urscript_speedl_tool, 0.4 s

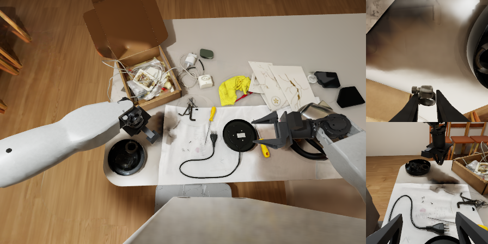R 232 561 166, -97 25 1, 1 0 100, 60. L -186 706 237, -8 99 12, -65 4 -76, 19. Base. Head 0 70. Camera 781, -1 94 34, 100 1 0

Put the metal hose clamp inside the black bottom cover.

speedl(in_tool([0.000, 0.000, 0.000, 0.00, 0.00, 0.00]), a=5) # right
rq_move(84) # right
speedl(in_tool([-0.009, 0.124, 0.001, -0.07, 0.13, -0.09]), a=5) # left
rq_move(215) # left
set_base([0.000, 0.000, 0.000])
set_head([0.00, 0.00])
